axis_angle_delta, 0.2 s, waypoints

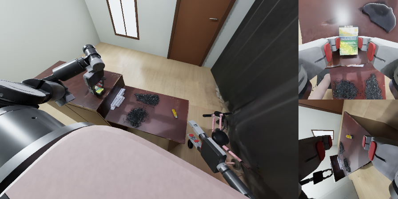R 414 -124 133, 67 56 -50, -38 -31 -87, 106. L 349 690 183, -3 37 -93, 100 7 -1, 58. Base. Head 28 55. Camera 70 39 834, 51 26 -82, 47 -89 0

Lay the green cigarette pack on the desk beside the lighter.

right position: 0.0 0.0 0.0; gripper: 10.6
left position: -0.1 0.1 2.7; rotation: -0.16 -0.17 -0.97 0.7; gripper: 5.9
base: 0.0 0.0 0.0
head: -0.3 0.0
